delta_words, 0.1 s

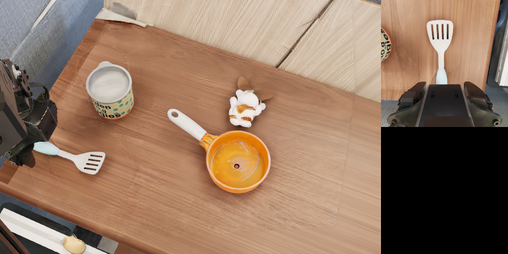R -210 593 281, -1 100 0, -35 0 -94, 56. Camera 633, 0 89 45, 100 0 0

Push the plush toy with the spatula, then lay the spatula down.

R right 1 down 1 away 1 ccw 1
